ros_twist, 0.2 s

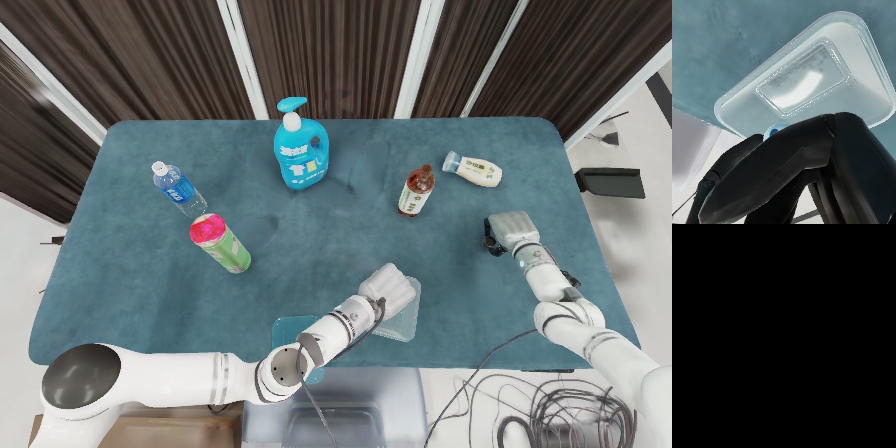R 526 -444 14, 1 34 -94, 100 -2 0, 29, tips -28 96 118, -47 121 140, -53 91 109, -55 90 77, -78 87 74. L 360 -153 86, -28 -20 -94, 59 -81 0, 30, tips 9 96 119, 29 122 143, 25 93 80, 41 90 72, 60 84 65. Camera 257 -35 766, 40 -1 -91, -3 -100 0

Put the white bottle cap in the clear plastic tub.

right_twist: {linear: {x: 0.000, y: 0.000, z: 0.000}, angular: {x: 0.00, y: 0.00, z: 0.00}}
right_gripper: {position: 0.000}
right_thumb: {thumb_x: 0.000, thumb_y: 0.000, thumb_z: 0.000}
right_index: {index_x: 0.000, index_y: 0.000, index_z: 0.000}
right_middle: {middle_x: 0.000, middle_y: 0.000, middle_z: 0.000}
right_ring: {ring_x: 0.000, ring_y: 0.000, ring_z: 0.000}
right_little: {little_x: 0.000, little_y: 0.000, little_z: 0.000}
left_twist: {linear: {x: -0.003, y: -0.017, z: -0.173}, angular: {x: -0.01, y: 0.00, z: -0.03}}
left_gripper: {position: 0.000}
left_thumb: {thumb_x: 0.000, thumb_y: 0.000, thumb_z: 0.000}
left_index: {index_x: 0.000, index_y: 0.000, index_z: 0.000}
left_middle: {middle_x: 0.000, middle_y: 0.000, middle_z: 0.000}
left_ring: {ring_x: 0.000, ring_y: 0.000, ring_z: 0.000}
left_little: {little_x: 0.000, little_y: 0.000, little_z: 0.000}
